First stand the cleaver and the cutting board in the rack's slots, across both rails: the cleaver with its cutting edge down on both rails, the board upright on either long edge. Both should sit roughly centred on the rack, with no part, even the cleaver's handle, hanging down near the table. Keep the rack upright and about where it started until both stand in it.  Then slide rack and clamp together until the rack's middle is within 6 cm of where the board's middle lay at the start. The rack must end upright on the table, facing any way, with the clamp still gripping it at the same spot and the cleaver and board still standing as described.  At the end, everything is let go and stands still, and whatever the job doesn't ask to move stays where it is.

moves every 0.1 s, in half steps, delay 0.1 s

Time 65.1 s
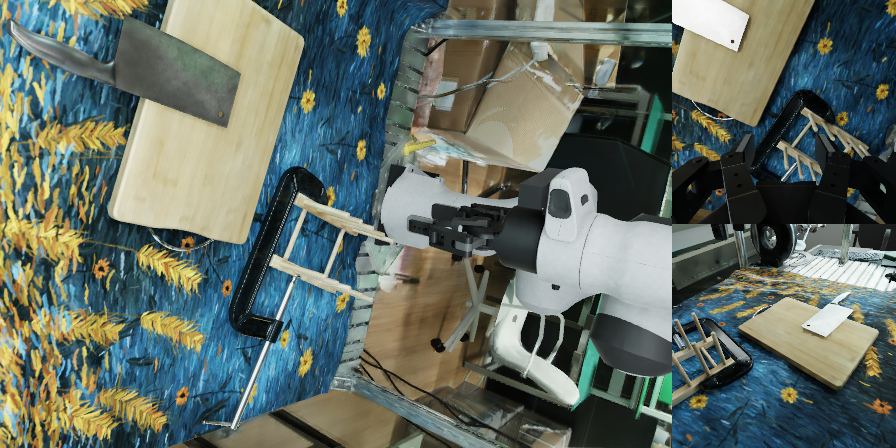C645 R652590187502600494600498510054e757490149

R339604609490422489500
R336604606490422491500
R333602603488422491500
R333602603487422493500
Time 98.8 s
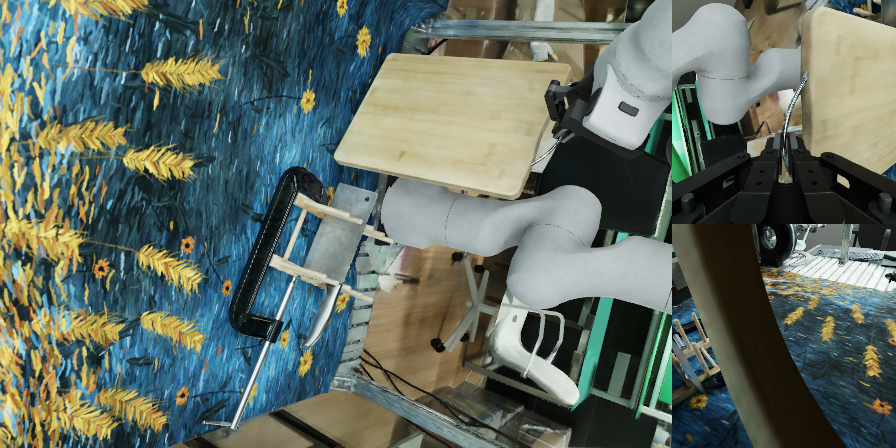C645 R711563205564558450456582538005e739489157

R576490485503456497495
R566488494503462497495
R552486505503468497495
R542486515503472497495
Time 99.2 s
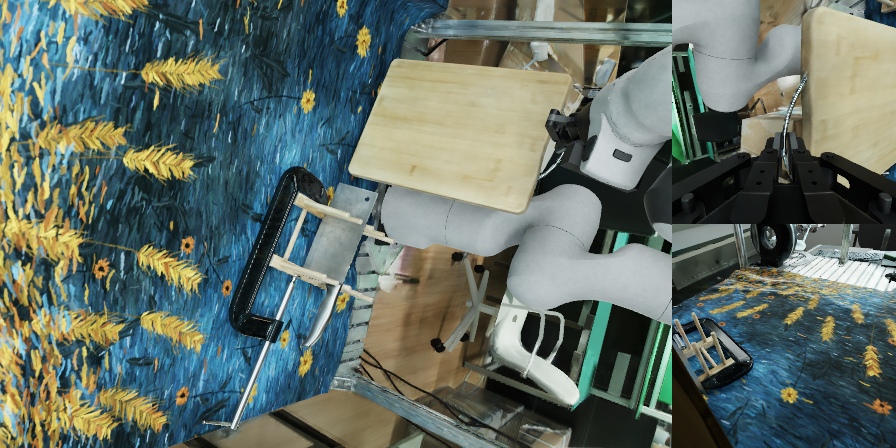C645 R719564199570559460451581533005e746488146

R529484522502478494495
R522482526502482494495
R517480529502484494495
R514480533500484494495
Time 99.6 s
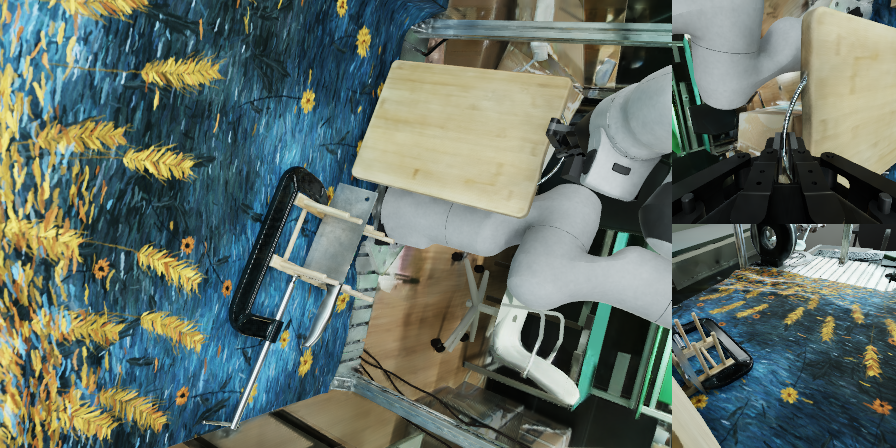C645 R720564198571560462450580532005e748488143

R514480533500484494495
R514480533500484494495
R511480530502488494495
R509484523502492494495
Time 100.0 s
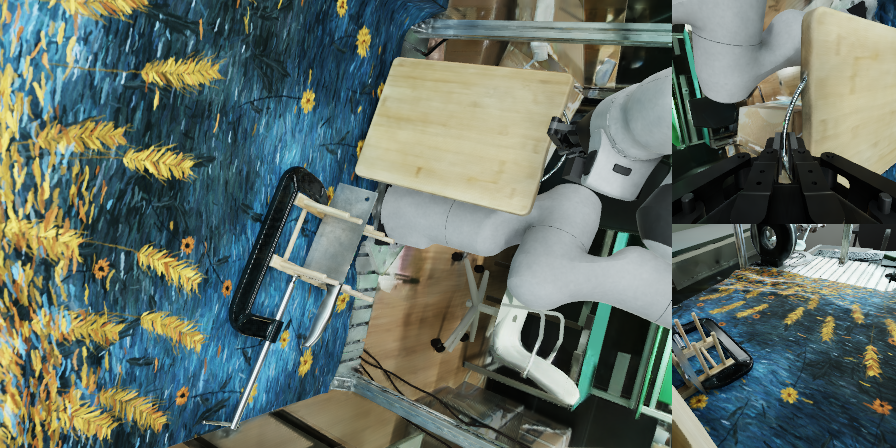C645 R722563200573559466449581529005e748488143

R504486517
R499490510
R499494504
R498496499
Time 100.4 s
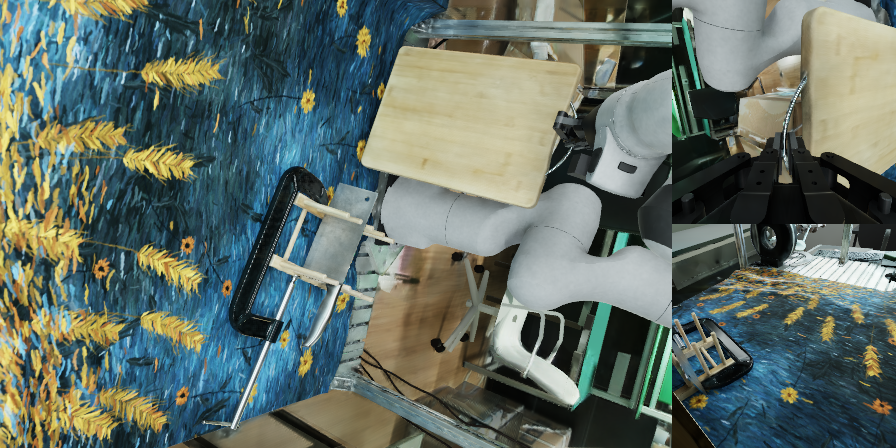C645 R722562202574559468449581529005e749488143

hold
hold
hold
hold
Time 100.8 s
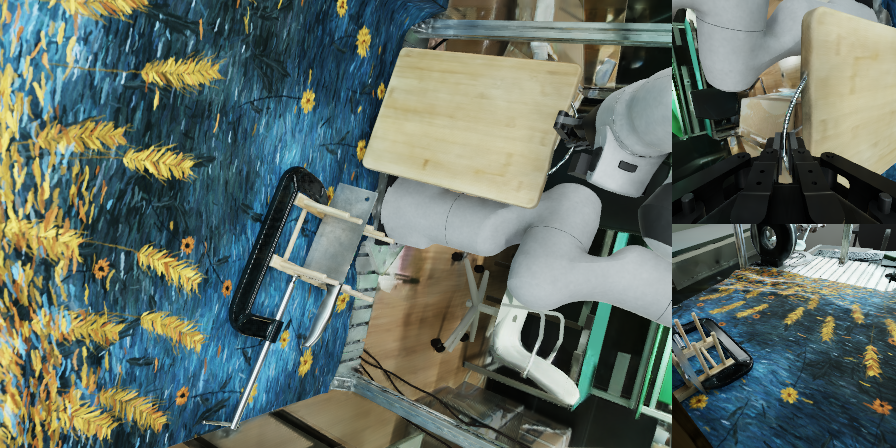C645 R722562202575558467450582529005e748488144

hold
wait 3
R497506495504498501495
R496512493506496502495
R494524490508496502495
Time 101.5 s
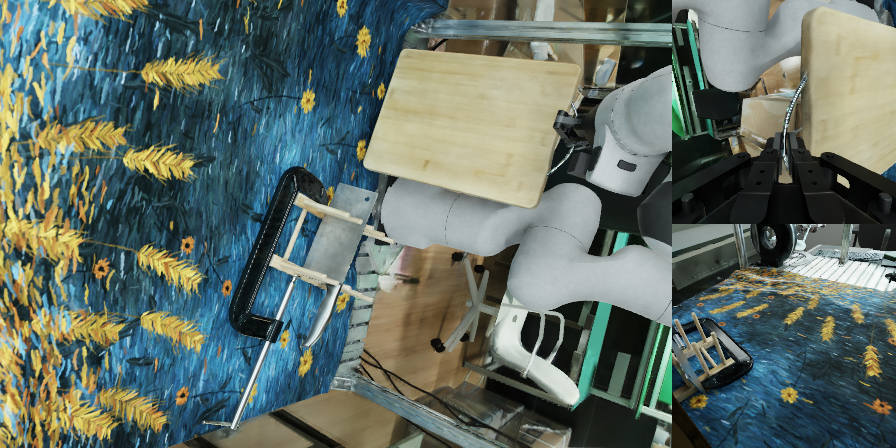C645 R722561202575557468450582528005e748488144

R492534490510496503495
R495544488510498503495
R497552489510498503495
R493544478512500501495
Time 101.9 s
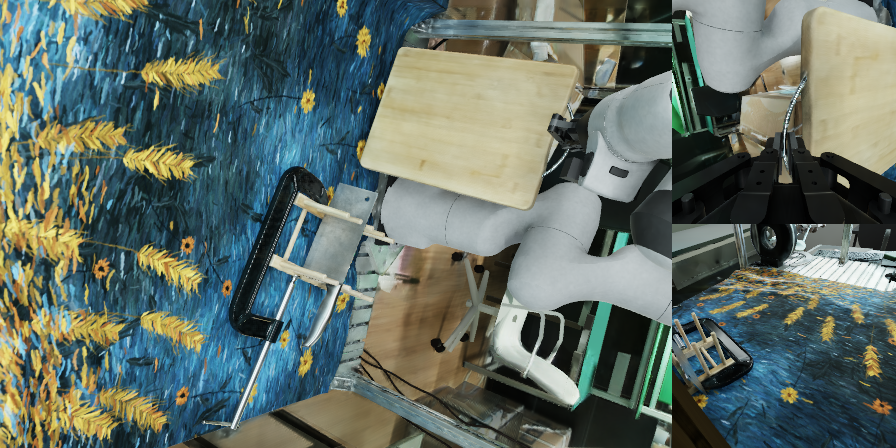C645 R721564201576557470450582529005e748488144

R488534468515500500495e520502487
R476520448519500499495e524502479
R468512432523500498495
R460508407528502495495
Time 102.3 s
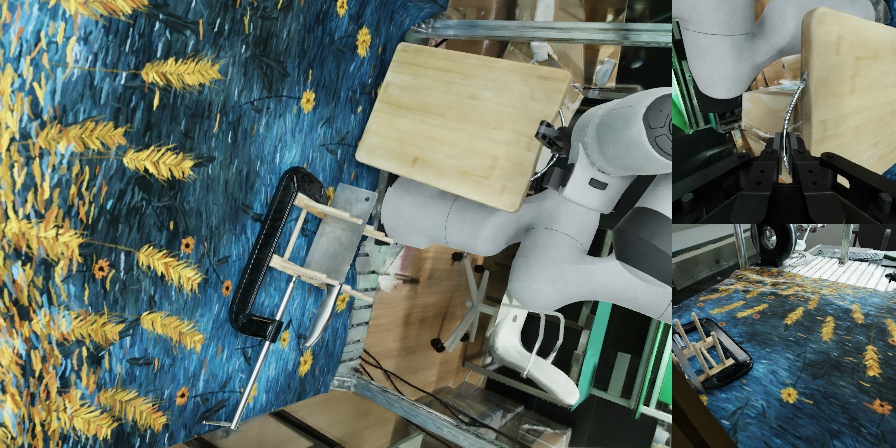C645 R718566198579556475453582534005e748488143

R456506389533506492495
R452510376535510491495
R449514371538514489495
R444520372538518487495
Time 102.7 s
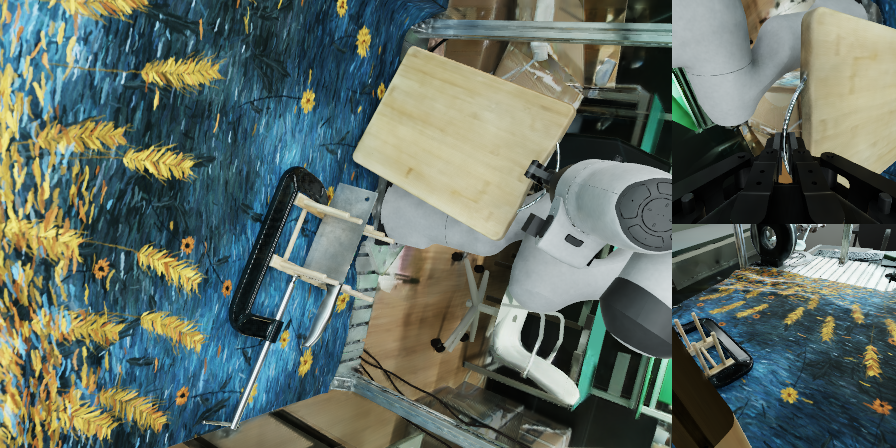C645 R709565180583554484460577549005e749489140

R441526375537522485495
R434534382538522483495
R425538390536522482495
R421544397534520480495
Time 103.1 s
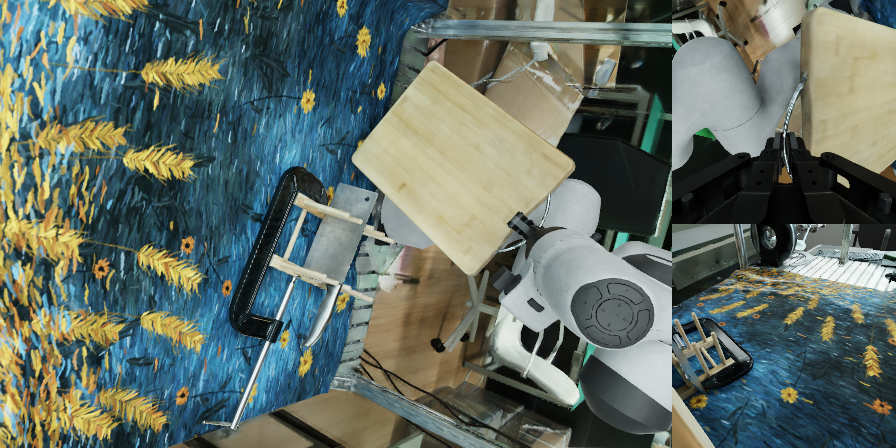C645 R702567165585551488468570564005e745489140

R418548400532518479495
R423550406530514479495
R429552409528512478495
R434554413526512478495
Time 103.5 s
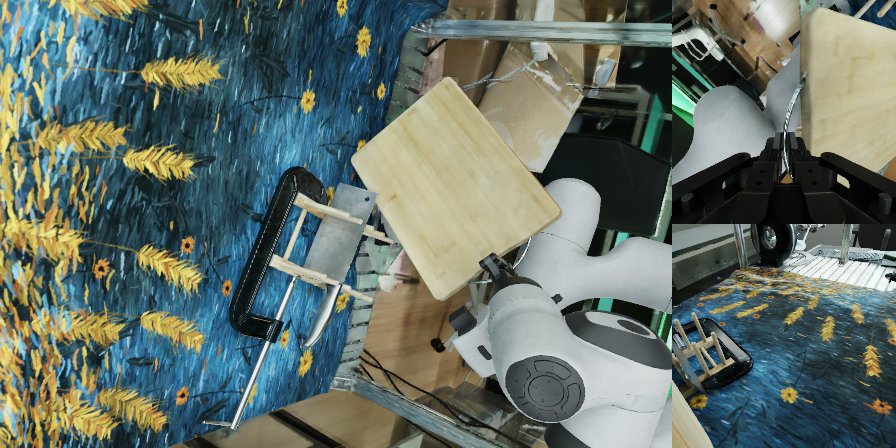C645 R692572152589545493475561575005e734490146

R437554416526512480495
R441556418526512480495
R443558419525510482495
R444562419525510482495
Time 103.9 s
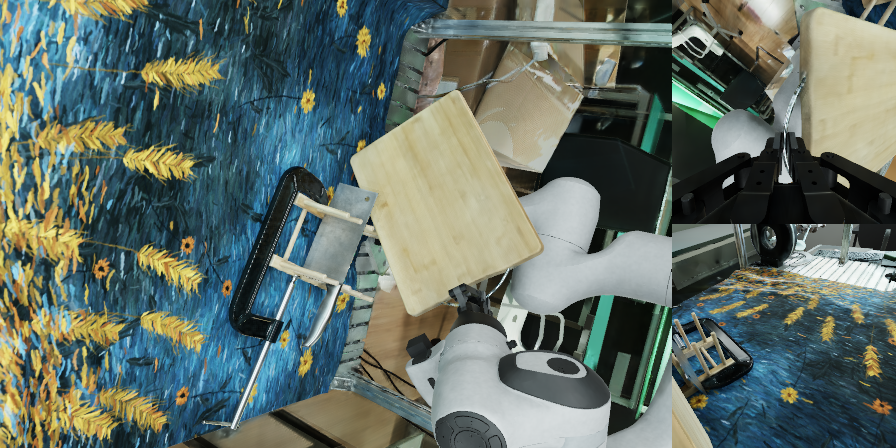C645 R684578142593537498481553582005e720493153

R449566419525510482495
R451570419527512482495
R453572420527512482495
R454576422527512482495
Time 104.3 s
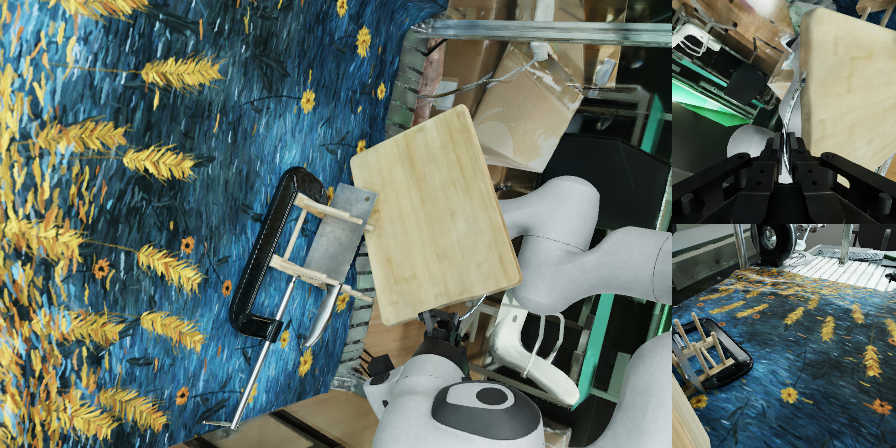C645 R677585134595530502484544588005e706500157

R456578424525512482495
R457580427525512482495e397586498
R458582429525510482495e401590491
R462584432525510482495
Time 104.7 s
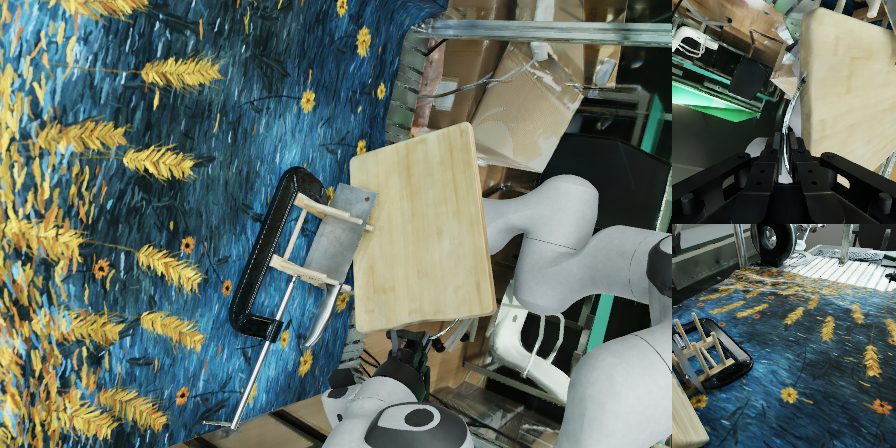C645 R671595125597523505488533594005e692511158

R465586435524510479495
R467588438524510479495
R468588442522510479495
R469590442524510477495
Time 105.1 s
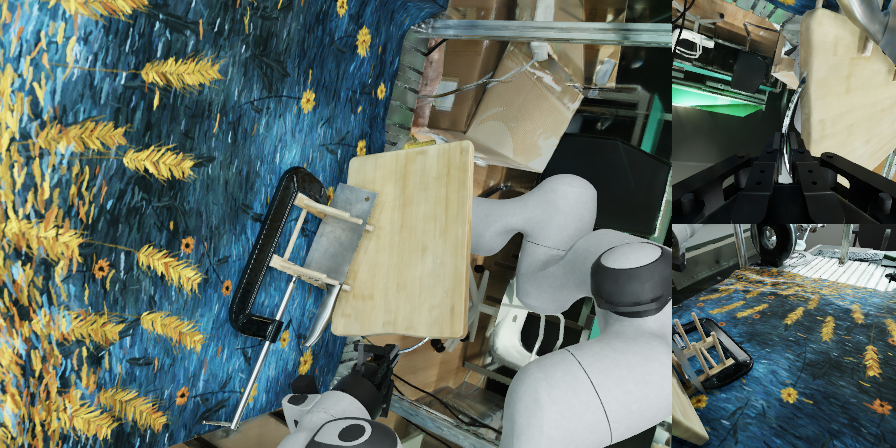C645 R666607117599513507490520597005e680526154

R469588442526510478495
R473584445526510478495
R474578448526510478495
R479566453522510481495
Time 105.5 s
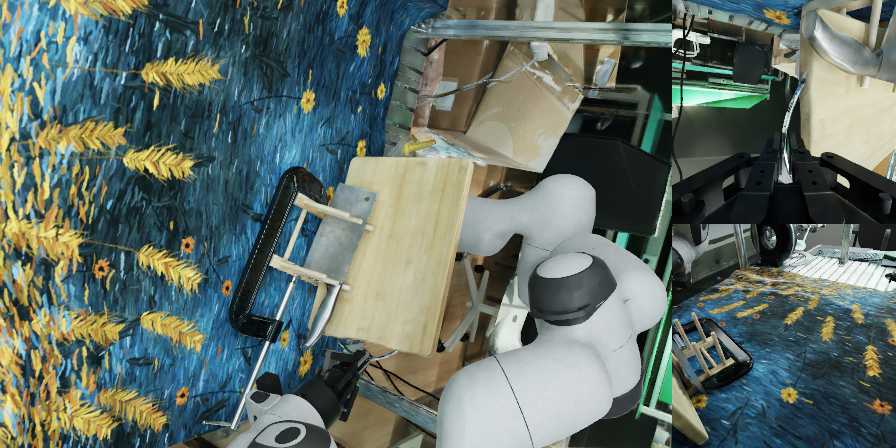C645 R663617113600505508491510599005e672539150

R482558458519512484495
R487544463514512487495
R490536468511512490495
R492524473506512493495
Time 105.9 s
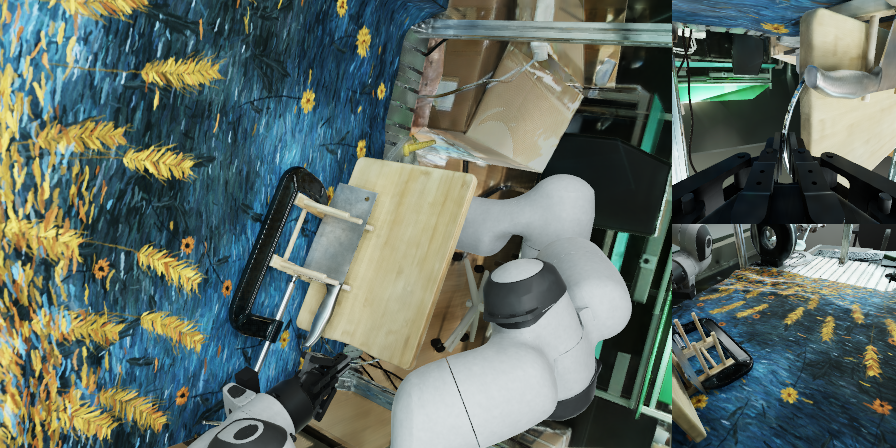C645 R660623110600497508492502600005e669549146

R496516476503510497495
R500512477502510499495
R502510478502510501495
R502510476502510501495
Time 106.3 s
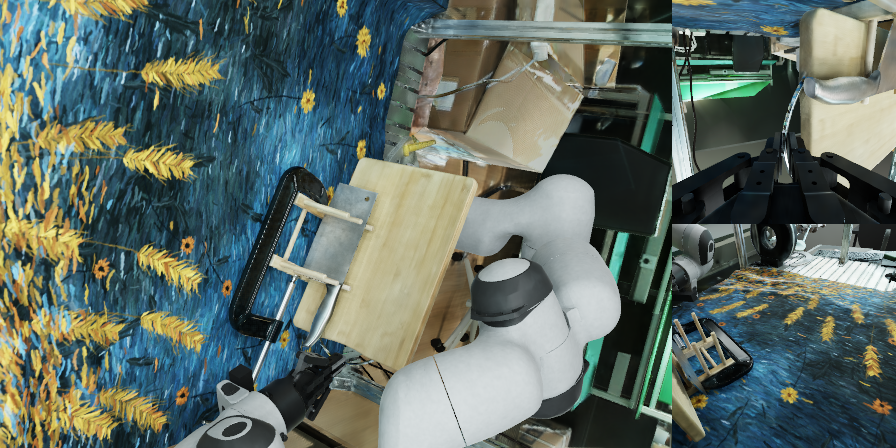C645 R660624110600496508492501600005e668552146

R502510476502510501495
R502510476502510501495
R502510478502508501495
R500510484499506502495
R501508488
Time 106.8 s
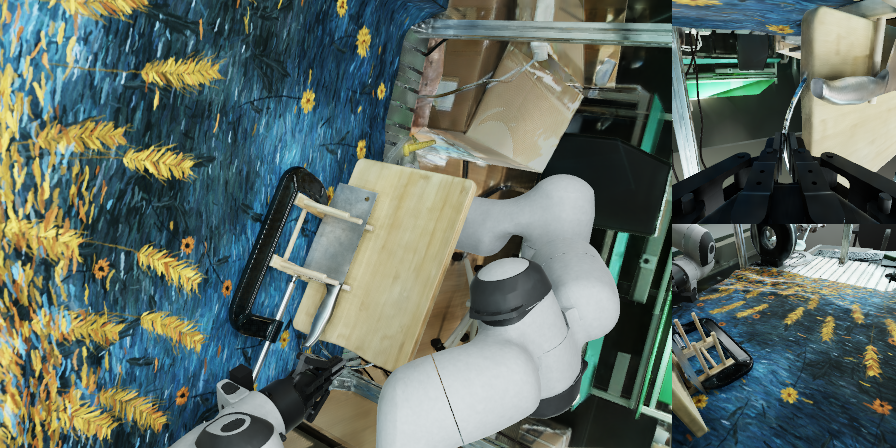C645 R660624108600495505495500600005e668553146

R500508492
R500508494
R499508496
R501508496
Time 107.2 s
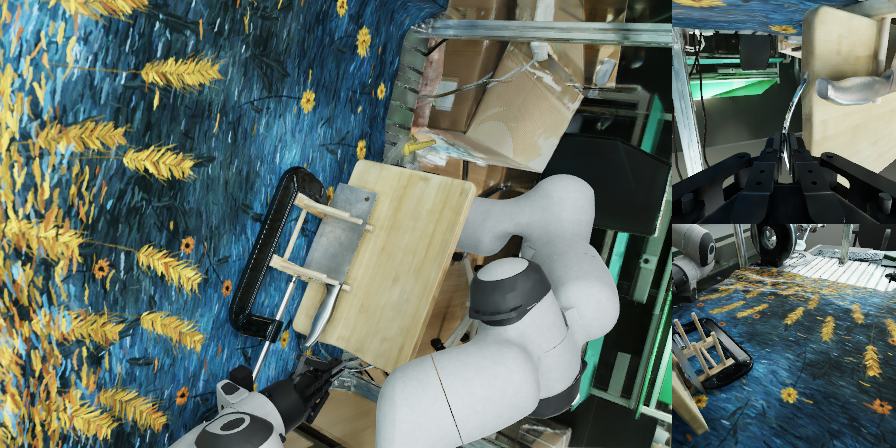C645 R660624108600495504496499600005e668553146

R501508496
R501508496498502501514
R501508496498502501514
R501506498498502501513
R503502505
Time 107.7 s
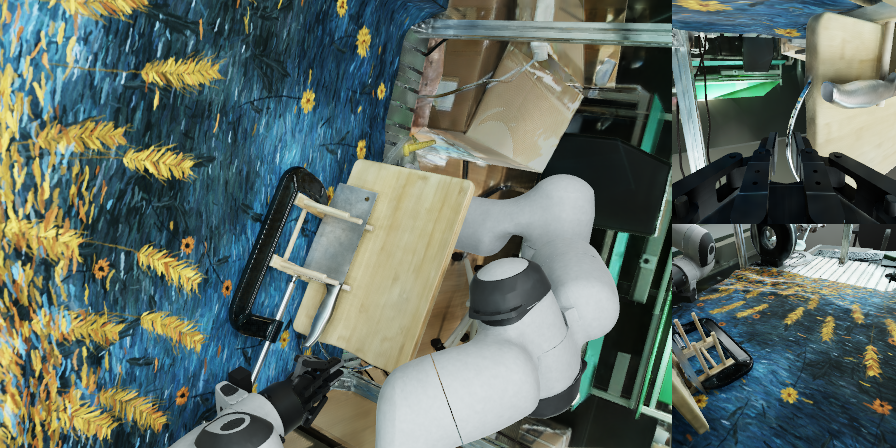C645 R660625106600496502498500600019e668553146

R502500509
R502498509
R502498509
R502498509
R502498509
R502498509
R502498509
R490498508
R478498507
R447496513496494507500
R420494521493492513500
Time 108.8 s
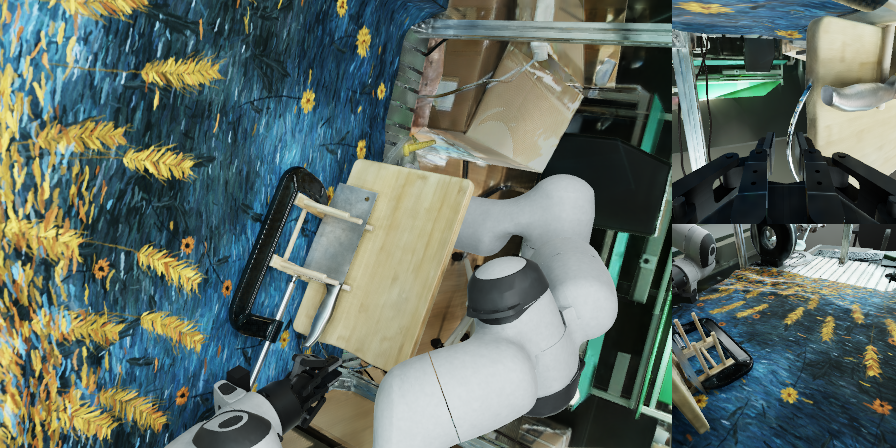C645 R658626107600496502498501600019e668554146

R414490546480484530500
R419486566470476546500
R433478582463472556500
R442470588459470564500
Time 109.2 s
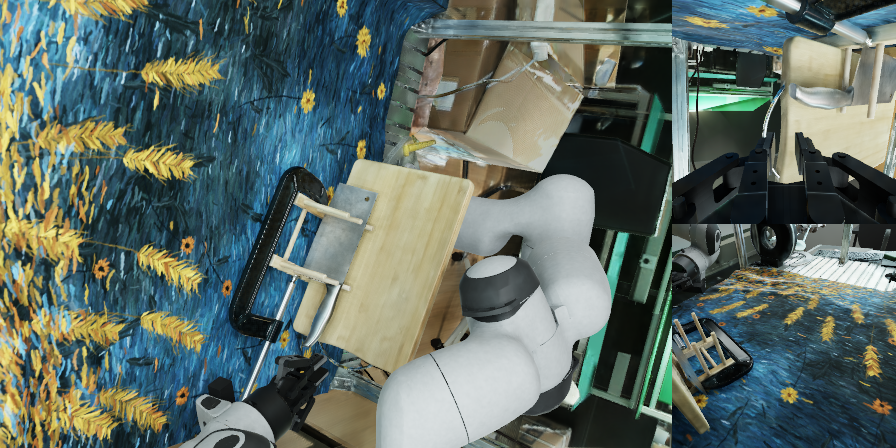C645 R647626116599514510489512599019e669552148

R453464595457470569500
R465460603457470569500
R484464608459468570500
R498470611462468569500
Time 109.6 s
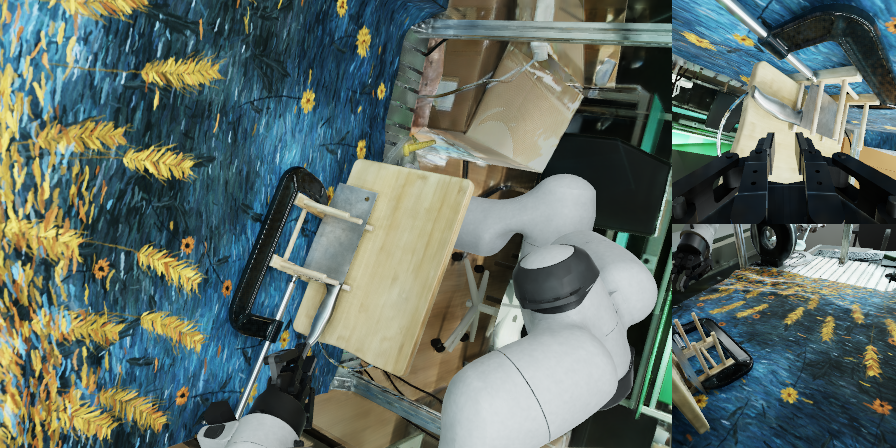C645 R636622128586549513471528592019e676534156

R518480614462466569500
R532488616463466569500
R552498619463466569500
R566504620465466570500
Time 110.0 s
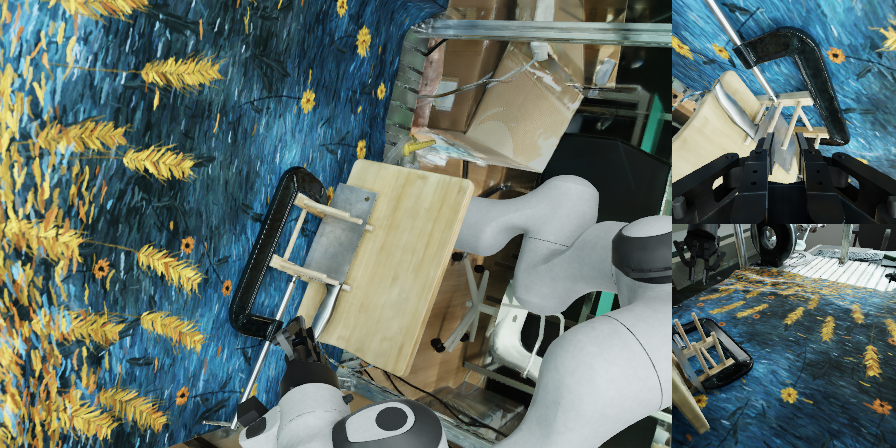C645 R634621143563577507449534579019e694512164

R585514619465468570500
R596520616465472570500
R599536602471476563500
R596550591477480556500
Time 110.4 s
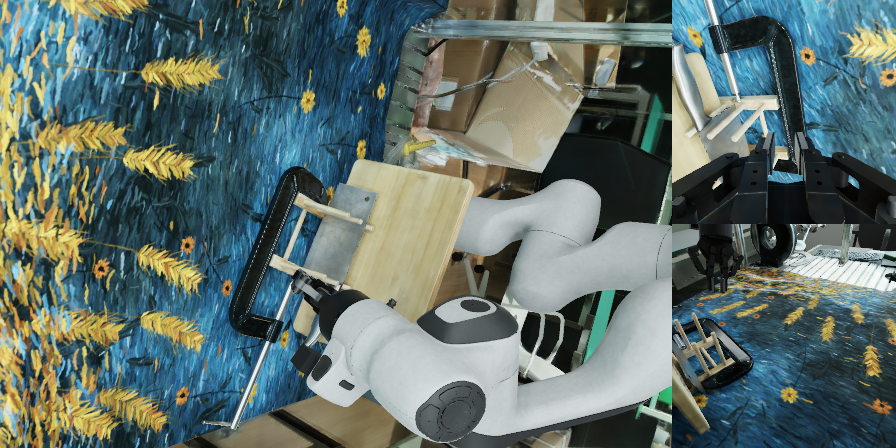C645 R641625160534594494428530562019e715496163

R579562562489484541500
R559570536494490530500
R536564513499494518500
R518556501499498512500
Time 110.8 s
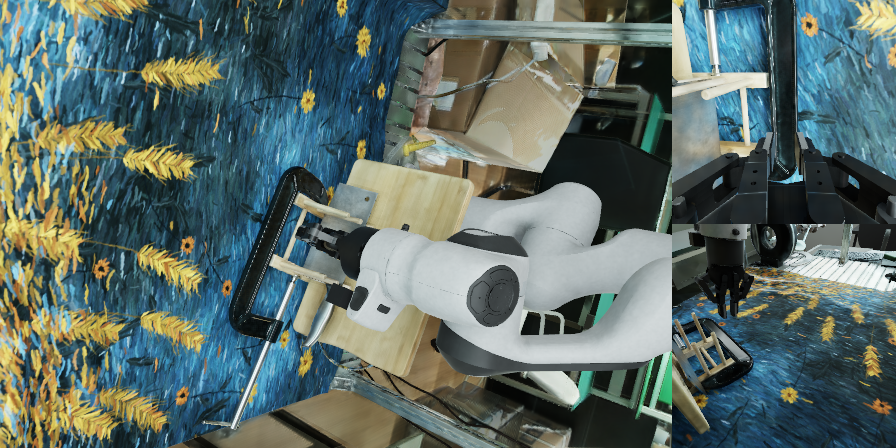C645 R652635167519598490419521555019e724492159

R507542498500500508500
R500532500
R497522505
R494514507
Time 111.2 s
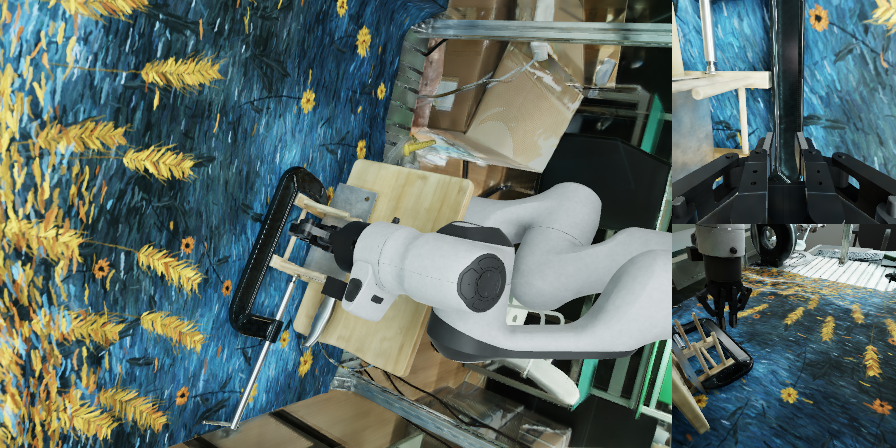C645 R653640166517598489419520555019e723493160

R494508507
R494506507
R494506507
R494506507
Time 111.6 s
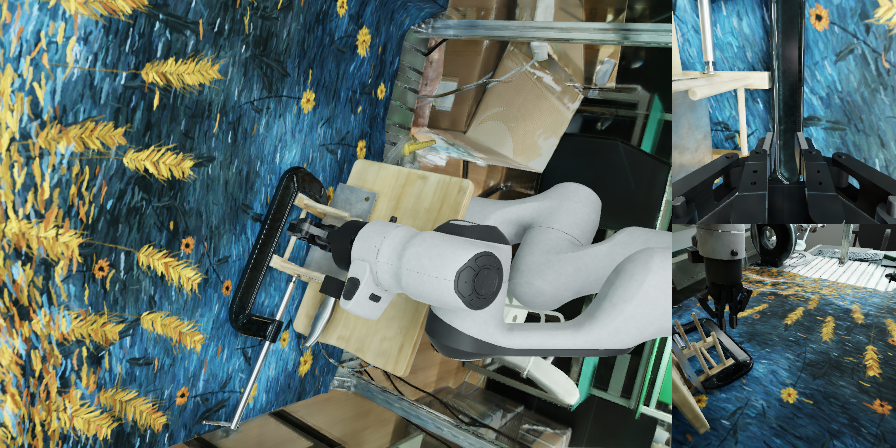C645 R653640166516598490419519555019e722493161

R497506505
R499504502
hold
hold
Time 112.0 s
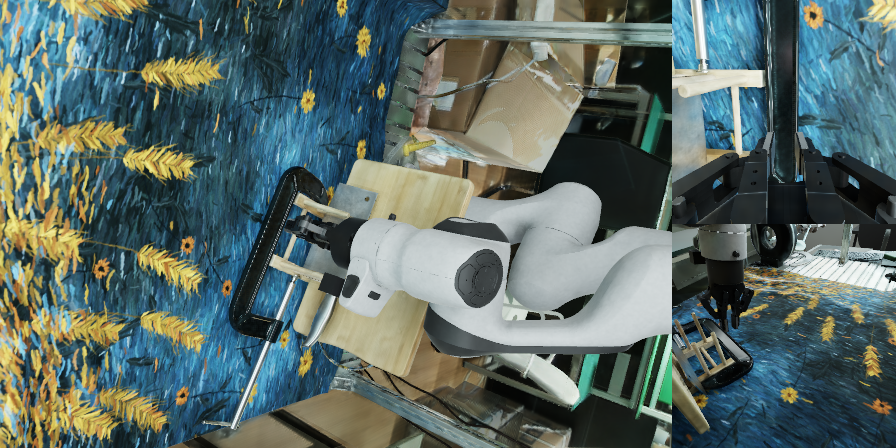C645 R653641167516598490419518555019e722493161

hold
hold
hold
hold
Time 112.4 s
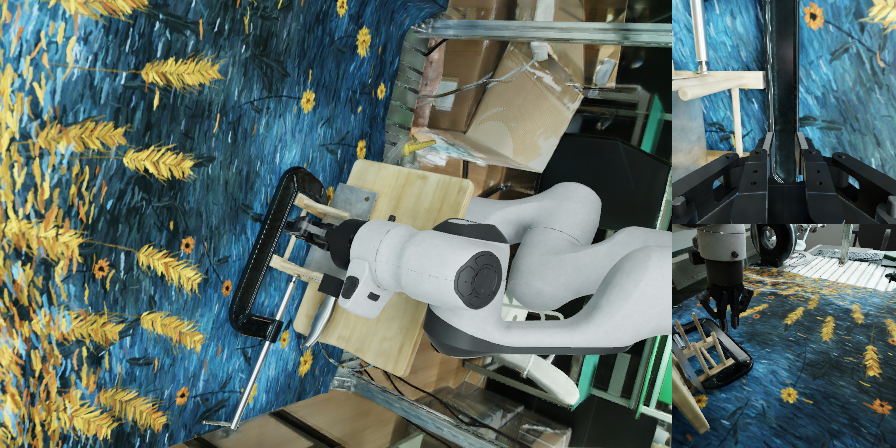C645 R653641167515598490419518555019e722493161

R502508501500500500540
R502518499500500500540
R507534496500500500538
R508550492498500499529
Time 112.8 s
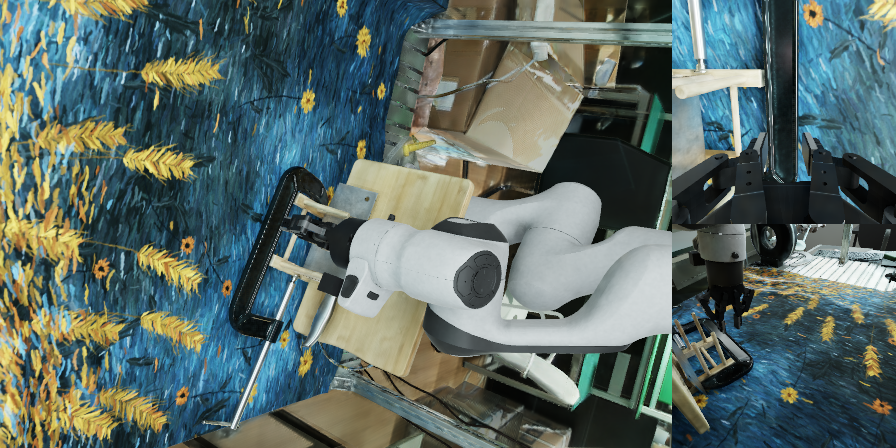C645 R653643167515598491419517555041e720494163

R511560488496500499521
R509564488496500499512
R507560489
R505554489
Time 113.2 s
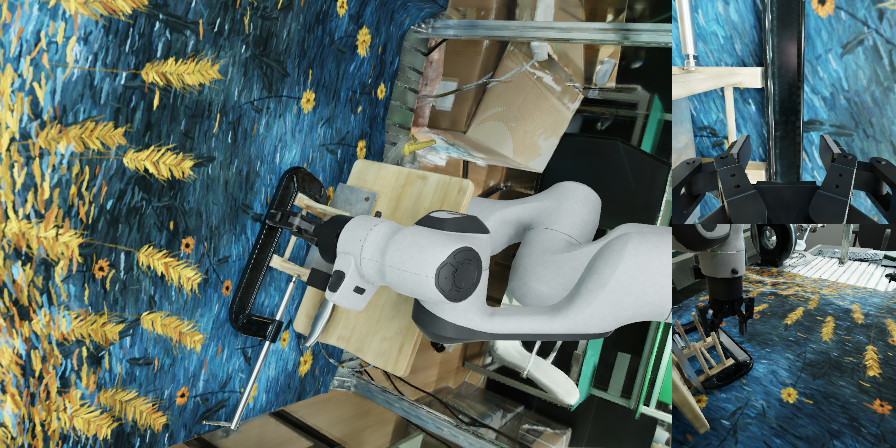C645 R655651166515598491418518555061e716497167

R502540492
R500528494
R497516497
R494506500
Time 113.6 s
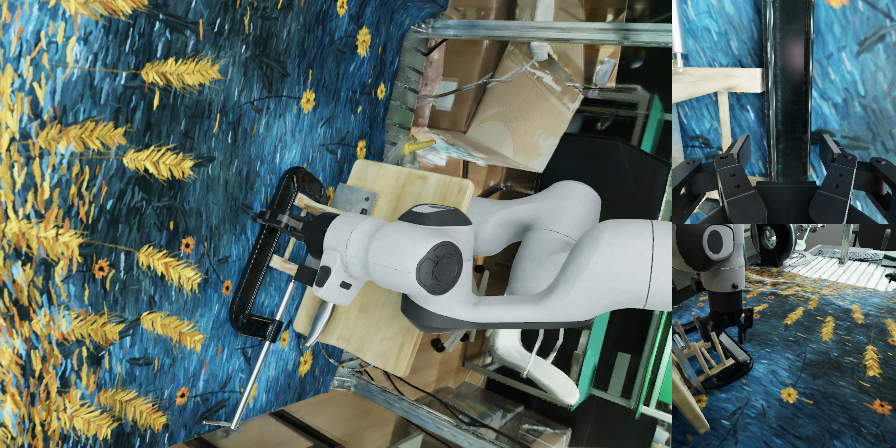C645 R657656165516598490419519555061e712499171

R493502502
R493500502
R493500502
R493500502
R493500502
R493500502
R493500502
R496502501
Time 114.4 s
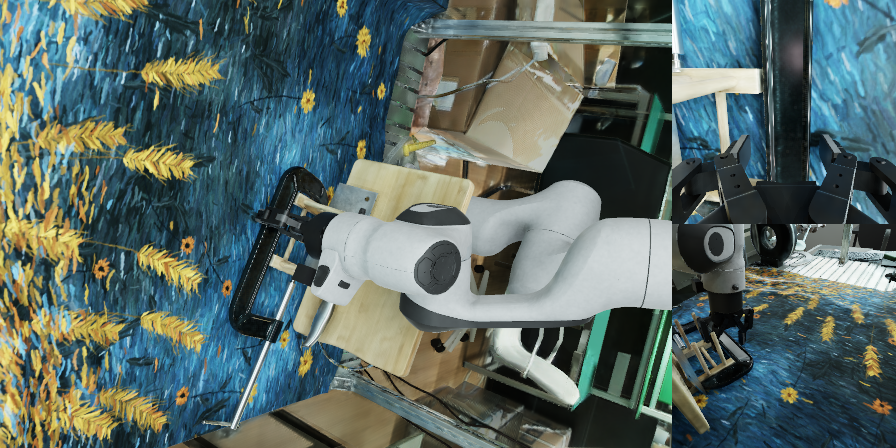C645 R656656165515598490419518555061e712500171

hold
hold
hold
hold
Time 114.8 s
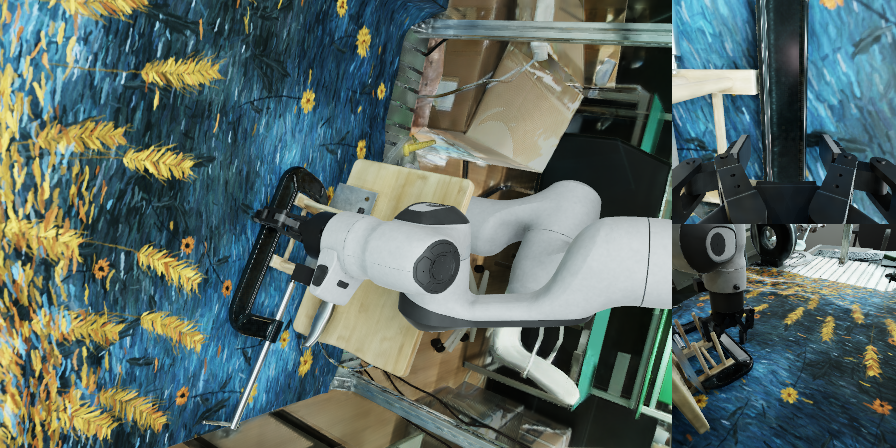C645 R655656165515598490419518555061e712500172

hold
R501500498501500498460
R501500498501500498460
R503500497501500498460
R510502494499500498460
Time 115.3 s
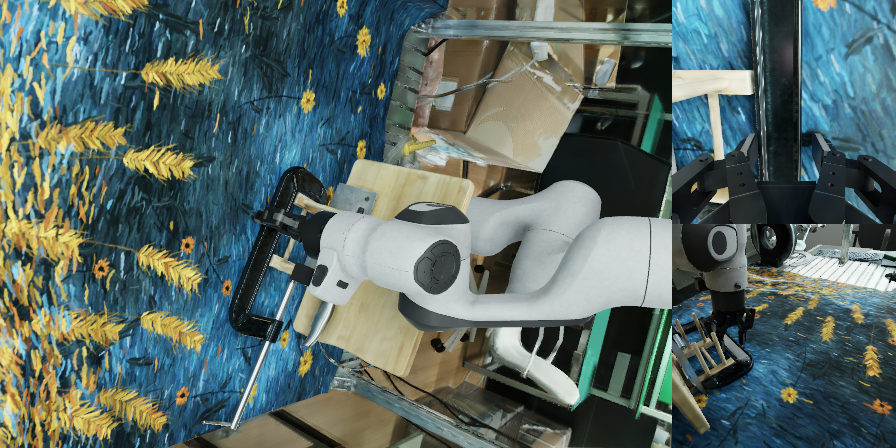C645 R655656166515598491418518555040e712500172

R507504496498500499461
R507504496498502499461
R507504496498502499461
R507504496
